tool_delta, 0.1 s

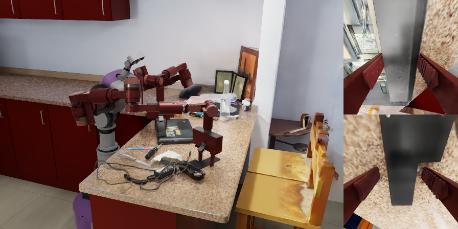R 174 763 1407, -1 100 0, -64 0 77, 72. L -66 726 1752, 0 100 5, -99 1 -10, 51. Camera 778, 0 34 94, 100 0 0

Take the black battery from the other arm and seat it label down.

R500500500500500500501 L500499506500504501458
